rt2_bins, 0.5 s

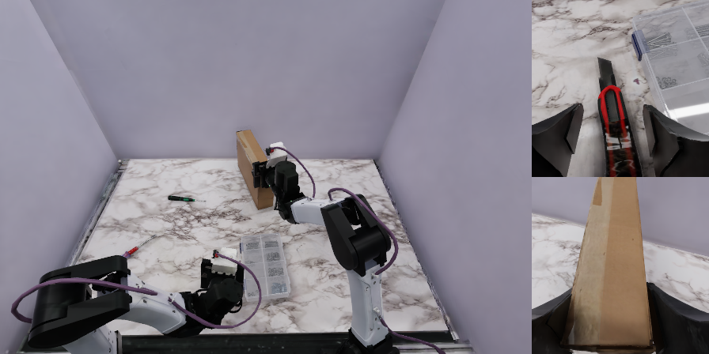R 549 -62 166, 93 36 -10, 36 -93 -2, 59. L 238 50 46, 93 -13 -33, -15 -99 -4, 60. Camera -126 -44 816, 70 -3 -71, -2 -100 2

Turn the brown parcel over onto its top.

0 128 128 128 128 128 128 197 128 128 112 127 128 128 64
